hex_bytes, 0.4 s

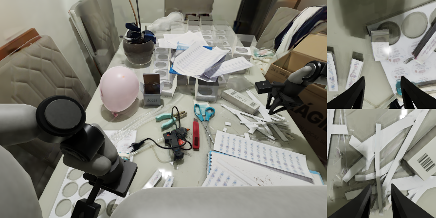R 399 441 422, -17 98 2, 8 -1 100, 25. L -120 437 151, -1 100 1, -95 -1 32, 46. Base. Camera 525, -1 72 70, 100 1 0

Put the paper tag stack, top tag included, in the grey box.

800800800800800800B508947FE8AB7E88178157EA800800800
